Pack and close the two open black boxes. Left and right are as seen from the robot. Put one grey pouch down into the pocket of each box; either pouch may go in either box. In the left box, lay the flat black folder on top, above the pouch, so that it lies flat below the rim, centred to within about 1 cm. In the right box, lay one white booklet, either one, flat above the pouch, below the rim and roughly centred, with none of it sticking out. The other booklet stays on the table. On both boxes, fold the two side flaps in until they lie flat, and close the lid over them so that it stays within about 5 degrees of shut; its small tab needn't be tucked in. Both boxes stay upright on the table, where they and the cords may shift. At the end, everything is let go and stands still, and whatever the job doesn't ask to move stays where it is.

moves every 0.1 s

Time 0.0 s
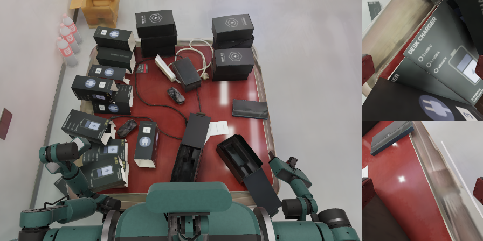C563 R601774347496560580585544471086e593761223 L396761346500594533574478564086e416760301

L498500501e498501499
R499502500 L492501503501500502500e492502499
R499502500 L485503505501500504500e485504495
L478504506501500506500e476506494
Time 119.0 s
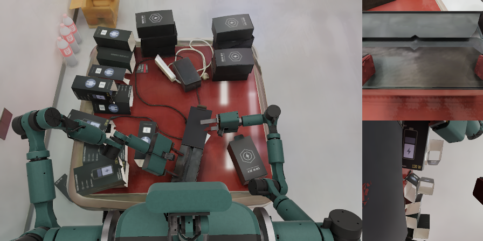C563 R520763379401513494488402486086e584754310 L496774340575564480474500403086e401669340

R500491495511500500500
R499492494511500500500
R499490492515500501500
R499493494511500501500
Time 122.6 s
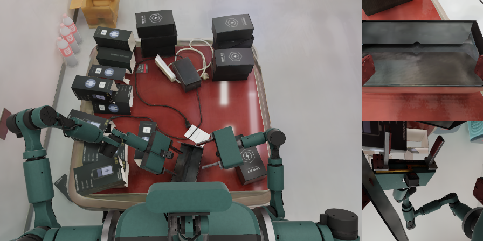C563 R515752341406526479522501402086e581764290 L495769340574564480474500403086e400664339

R499502491502493496500 L491490503
R499503490501493496500 L491490503
R499503490501493495500 L491490503
R499501494501495496500 L493493503
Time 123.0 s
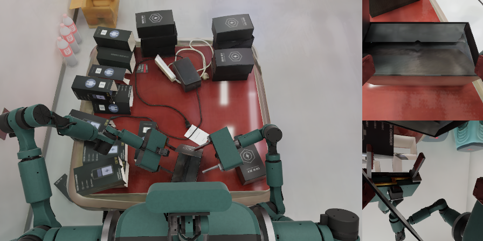C563 R514753337410532471531501405086e582763293 L491765341574564480474500403086e398659337

R499503494501496497500 L493494503
R498506491501496497500 L491492502
R498507489501496496500 L490491503
R498507489502496496500 L490491504
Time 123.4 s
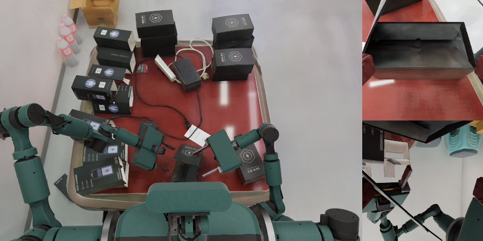C563 R514756333414538465538501407086e581762293 L487762342574564480474500403086e396656336

R498505493501497497500 L493494503
R498506494 L493493502
R498509492501500499500 L491492502
R498511491 L490491503
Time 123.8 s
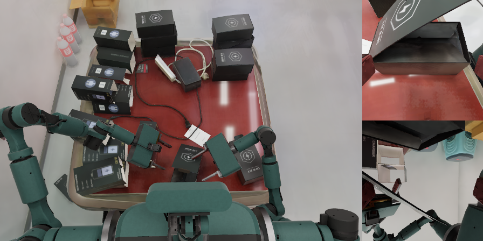C563 R513759330416540464540501408086e581763291 L483759343574564480474500403086e394652334

R497511491501500499500 L490491503
R498507494 L493493503
R498508495 L492493503
R498511494 L490492503
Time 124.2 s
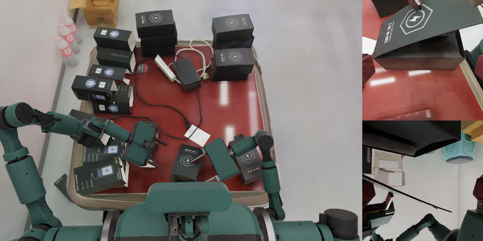C563 R512763327416541465539501408086e581764287 L480755344574564480474500403086e392649332

R499512493 L490491503
R499513494 L490491503
R498509496 L493494502
R499509497 L498497501
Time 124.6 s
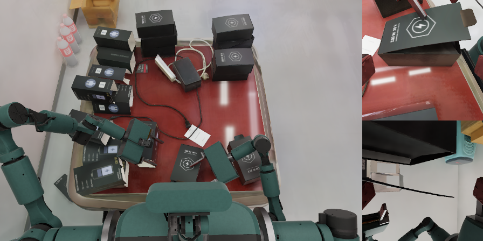C563 R512767325416541465539501408086e581766284 L476753345574564480474500403086e390647331

R500513498
R500514498
R499514498
R499510498
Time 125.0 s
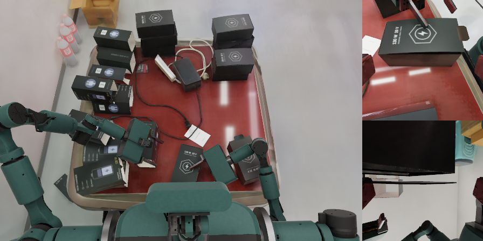C563 R511773324416541465539501408086e582766281 L476752345575564480474500403086e390646330

R500503499
hold
R502495500
R505489499
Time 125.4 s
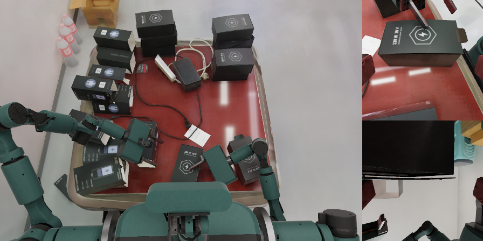C563 R512772324416542465539501408086e582766281 L476752345575564480474500403086e390646330

R505488499
R505488499
R505487499
R504490499
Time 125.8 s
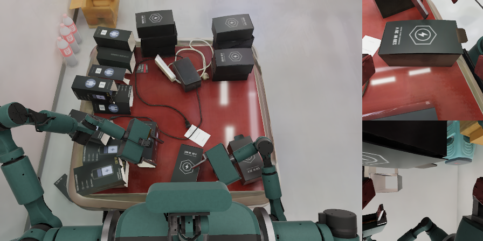C563 R514767323416542465539501408086e582766282 L476752345575564480474500403086e390646330

R504491499
R505489500
R506488501
R506490500
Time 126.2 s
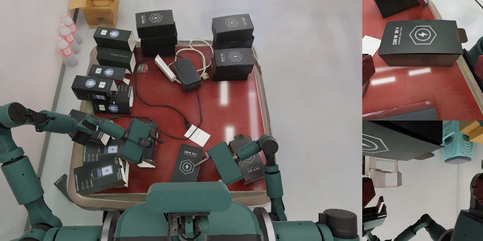C563 R516762323416542465539501408086e583766284 L476752345575564480474500403086e390646330

R505491500
R504491500
R503493500
R503495501
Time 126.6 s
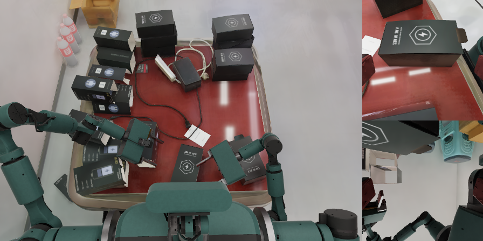C563 R518759323416542465539501408086e583765285 L476752345575564480474500403086e390646330

R504495502
R504495502
R503495501
R503496501
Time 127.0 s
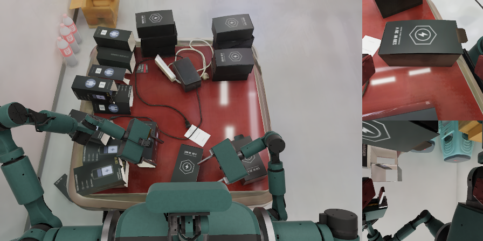C563 R519757324416542465539501408086e583765287 L476752345575564480474500403086e390646330

R503496501
R503497501
R502497501
R502497501
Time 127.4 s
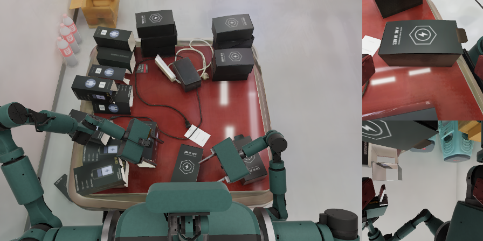C563 R520755324416542465539501408086e584765288 L476752345575564480474500403086e390646330

R502498501
R502498501
R502498501
R501498501
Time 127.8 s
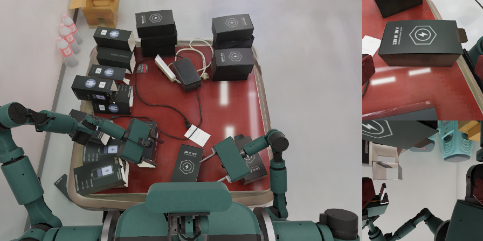C563 R521754325416542465539501408086e584765289 L476752345575564480474500403086e390646330

R501498500
R501498500
R501498501
R502499501
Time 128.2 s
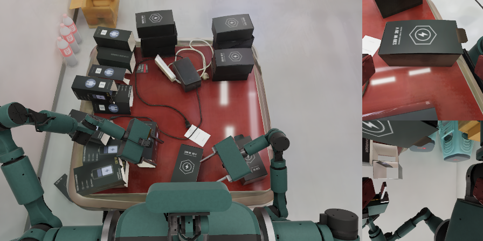C563 R521754325416541465539502408086e584764290 L476752345575564480474500403086e390646330

R502499500
R501498500
R501498501
R502498501
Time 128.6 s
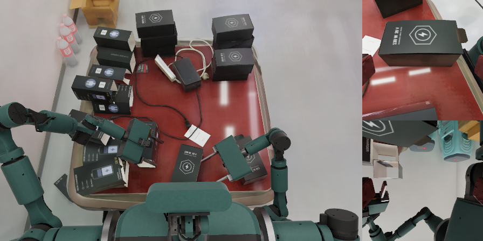C563 R522753325416541465539501408086e584764290 L476752345575564480474500403086e390646330

hold
hold
hold
hold
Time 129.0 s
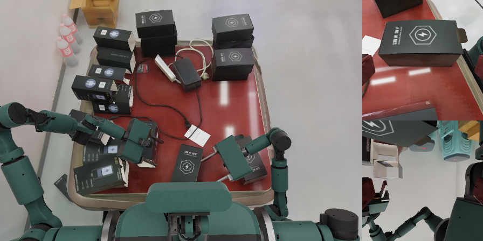C563 R522753325416541465539501408086e585764290 L476752345575564480474500403086e390646330

hold
hold
hold
hold
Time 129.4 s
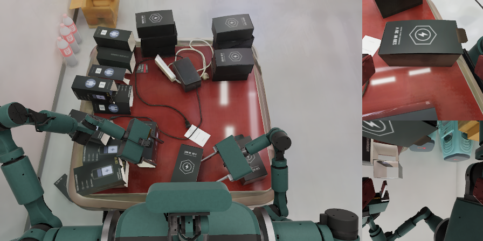C563 R522753325416542465540501408086e585764290 L476752345575564480474500403086e390646330

hold
hold
hold
hold
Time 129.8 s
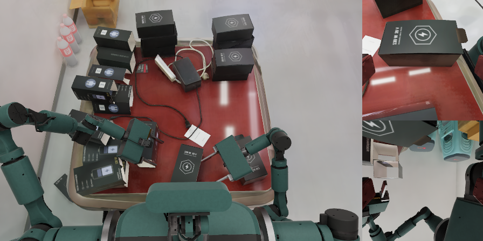C563 R522753325416542465540501408086e585764290 L476752345575564480474500403086e390646330

done
